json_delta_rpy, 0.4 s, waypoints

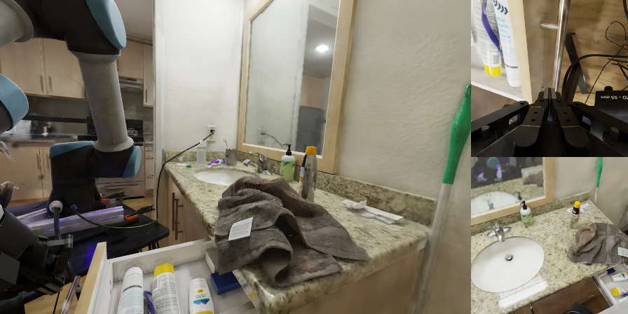R 441 -143 -19, -27 47 -84, -39 -85 -35, 1. Camera 831 -197 234, -59 80 -13, 80 60 5

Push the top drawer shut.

{"arm": {"position": {"x": -12.3, "y": -13.0, "z": -23.9}, "rotation": {"roll": 4.5, "pitch": 1.6, "yaw": 0.3}, "grip": 0.00}}
